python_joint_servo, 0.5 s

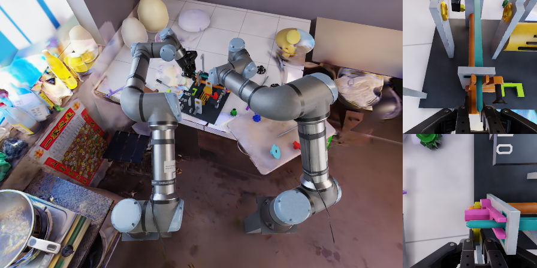R joints -69 -131 -78 -59 86 -131, 740 -185 50, 7 -4 -100, 47 88 -1, 13. L joints -91 -154 -35 -94 64 119, 808 41 48, -21 -43 -88, -89 46 -1, 18. Camera -122 18 1068, 47 0 -89, -4 -100 -2
right.servo_j([-1.198, -2.280, -1.353, -1.028, 1.504, -2.290])
right.gripper.move(0.013)
left.servo_j([-1.592, -2.685, -0.602, -1.645, 1.125, 2.073])
left.gripper.move(0.018)

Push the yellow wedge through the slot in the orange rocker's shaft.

right.servo_j([-1.203, -2.283, -1.346, -1.035, 1.513, -2.294])
right.gripper.move(0.028)
left.gripper.move(0.000)
